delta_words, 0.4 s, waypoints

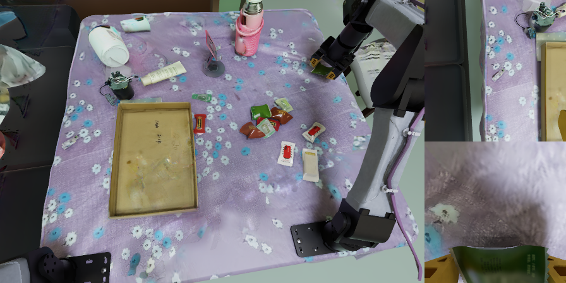R 399 525 522, 3 99 16, 70 9 -71, 48. L -364 240 201, -5 87 49, 99 0 11, 93. Camera 559, 5 90 42, 100 -5 0

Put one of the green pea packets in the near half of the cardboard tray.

R right 2 up 27 away 16 tipaway 6 tipright 1 close 2 L right 0
